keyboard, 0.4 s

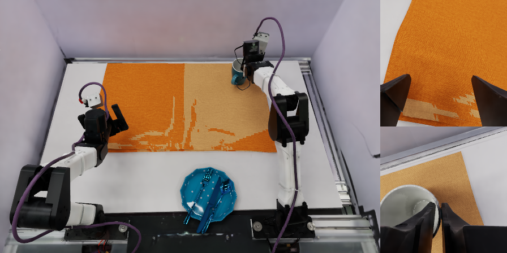R 265 860 809, 26 54 80, 95 2 -32, 8. L -287 867 533, -12 47 87, 95 -19 24, 85. Camera 964, 1 86 51, 100 -1 0

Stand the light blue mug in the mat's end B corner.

R> a1 w1 x8
